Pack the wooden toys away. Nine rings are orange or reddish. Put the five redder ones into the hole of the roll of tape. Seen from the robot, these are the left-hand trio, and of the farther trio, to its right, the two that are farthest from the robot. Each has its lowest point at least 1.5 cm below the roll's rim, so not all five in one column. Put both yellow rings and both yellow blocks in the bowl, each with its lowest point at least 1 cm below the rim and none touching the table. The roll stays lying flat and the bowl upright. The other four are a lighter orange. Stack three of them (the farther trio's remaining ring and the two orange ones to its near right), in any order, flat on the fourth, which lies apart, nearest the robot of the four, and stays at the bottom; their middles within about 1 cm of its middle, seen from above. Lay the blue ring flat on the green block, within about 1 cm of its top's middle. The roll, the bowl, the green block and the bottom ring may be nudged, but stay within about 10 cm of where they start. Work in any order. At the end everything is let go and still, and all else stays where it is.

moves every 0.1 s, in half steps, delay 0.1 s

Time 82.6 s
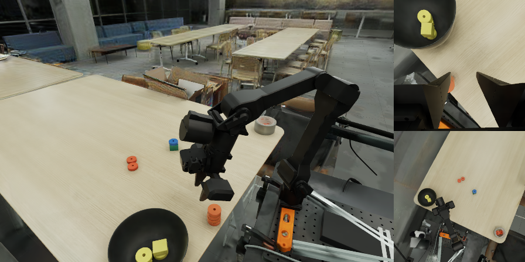C531 R499606353468594493479500598049

R385496589498544502500
R385496589500544502500
R386496591500546500500
R388496590500546500500
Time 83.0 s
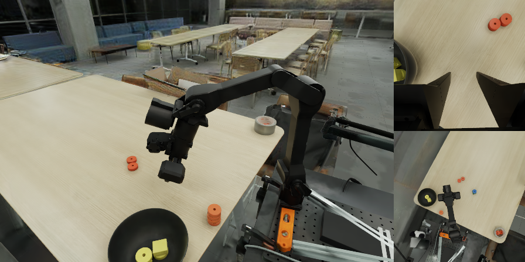C531 R474606373467594505514500599049

R389496588498544500500
R387496588498544500500
R398514578498540500500
R412534568500536500500
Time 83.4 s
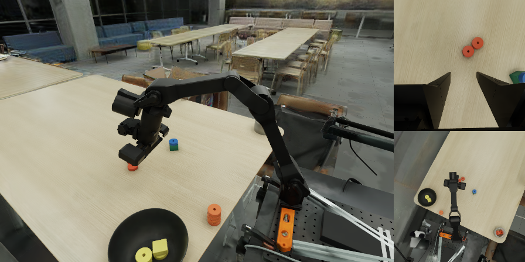C531 R454606389469594513540500592049

R445544544500522500500
R469544522500512500500
R489526508
R496510501
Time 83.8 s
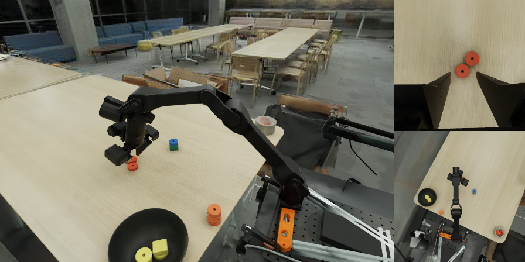C531 R444616397472594517553500585049

hold
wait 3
R500514500
R498528500
R498534500
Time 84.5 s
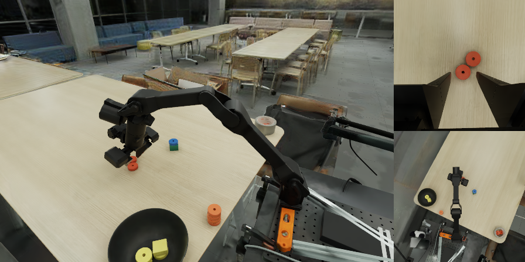C531 R444618397472594518553500585049

R498530500
R500522500
R500516500
R500506500
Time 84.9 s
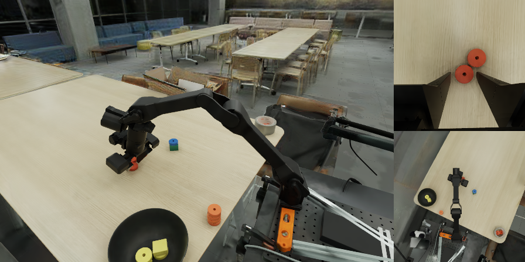C531 R444623397472594518553500585049

hold
hold
hold
R500500500500500502460
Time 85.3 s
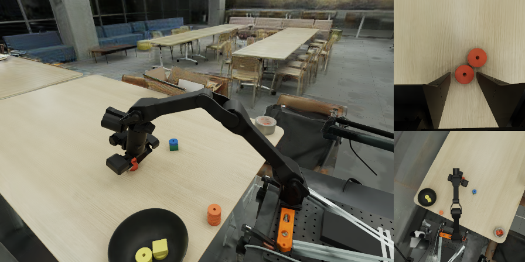C531 R444623397472594518553500585049

R500500502500500502460
R500500502500500500465
R502498500500500500469
R502480500500500500469
